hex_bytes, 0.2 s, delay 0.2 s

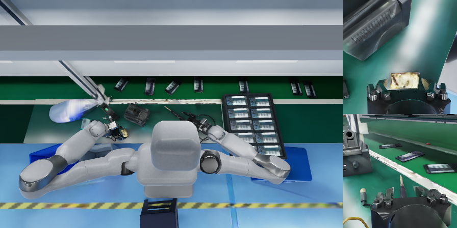R 67 1114 371, -72 42 55, 61 0 79, 45. L -343 1171 248, 28 95 13, 42 0 -91, 74. Camera 1188, 0 95 32, 100 0 0

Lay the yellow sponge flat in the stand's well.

8008008008008008007E47FB7F9801800800800460
